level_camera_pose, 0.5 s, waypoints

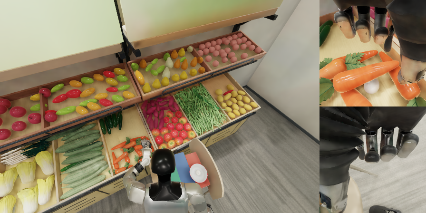R 284 1263 32, -55 80 25, -83 -56 -4, 72, tips -17 -65 142, -16 -158 135, 5 -90 98, 16 -92 90, 31 -99 81. L -135 1055 415, -7 100 -3, -18 2 98, 48, tips -19 76 139, -18 139 134, -3 95 93, 11 100 86, 25 101 78. Camera 1411, -2 78 63, 100 3 0
R571816258445580525417444496072t500500500i500500500m500500500r500500500l500500500 L466764354493600497482502598048t500500500i500500500m500500500r500500500l500500500

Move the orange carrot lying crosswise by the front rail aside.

L450764361492600495463502593056t500499500i500501500
